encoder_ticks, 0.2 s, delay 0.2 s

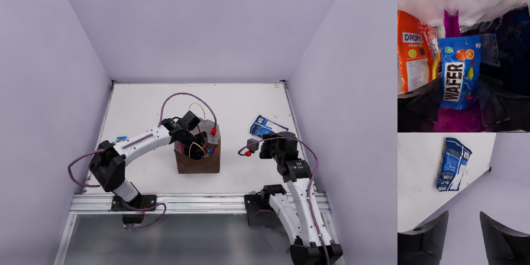R joints 4 34 38 -44 3 -87, 230 -332 200, 76 0 -65, 65 0 76, 55. L joints -46 91 70 -44 29 37, 192 9 136, -12 -60 -79, -99 4 12, 57. Camera -163 14 969, 49 -1 -87, -1 -100 1
2099,2437,2485,1544,2087,1064,55,1519,3089,2839,1545,2383,2470,57

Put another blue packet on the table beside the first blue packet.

2099,2437,2485,1544,2087,1064,56,1528,3092,2889,1488,2393,2484,52
